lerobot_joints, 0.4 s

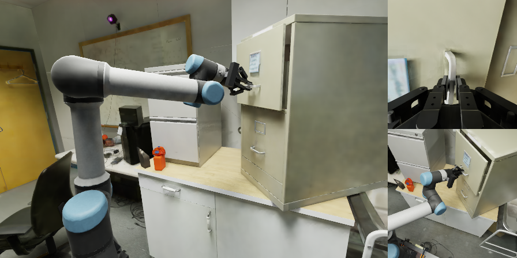R joints -217 -85 96 -170 -86 89, 638 -291 538, 79 -51 -34, -29 18 -94, 12. Camera -228 -553 563, 81 53 -23, 54 -84 -6
{"j1.pos": -217.0, "j2.pos": -85.5, "j3.pos": 95.9, "j4.pos": -170.3, "j5.pos": -86.2, "j6.pos": 88.6, "grip.pos": 15}

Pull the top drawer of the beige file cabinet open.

{"j1.pos": -216.4, "j2.pos": -90.1, "j3.pos": 100.7, "j4.pos": -170.5, "j5.pos": -87.0, "j6.pos": 88.7, "grip.pos": 0}
